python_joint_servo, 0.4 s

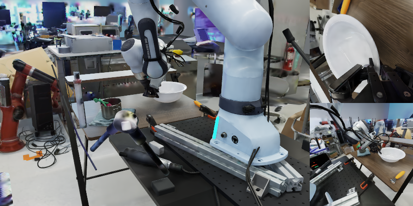R joints 53 46 -45 -126 -42 168 30, 579 -3 76, 31 -54 -78, -41 67 -62, 12. Camera -597 546 493, 86 -39 -33, -41 -91 0
arm.servo_j([0.919, 0.801, -0.786, -2.202, -0.730, 2.933, 0.519])
arm.gripper.move(0.012)

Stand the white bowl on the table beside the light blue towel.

arm.servo_j([1.099, 0.725, -0.832, -2.334, -0.734, 2.901, 0.626])
arm.gripper.move(0.001)
